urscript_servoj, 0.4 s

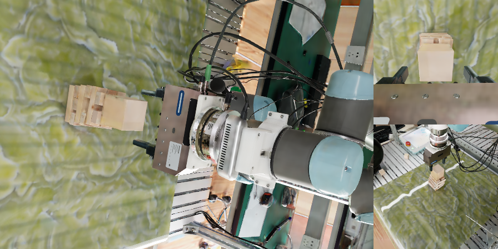R joints -10 -85 89 -96 -90 -9, 543 20 172, 0 0 -100, 0 -100 0, 84. Camera 1088 -54 665, -81 10 -58, -59 -18 79
servoj([-0.1737, -1.4820, 1.5570, -1.6787, -1.5698, -0.1585])
rq_move(61)

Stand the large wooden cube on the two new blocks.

servoj([-0.1739, -1.4870, 1.5078, -1.6275, -1.5696, -0.1587])
rq_move(60)
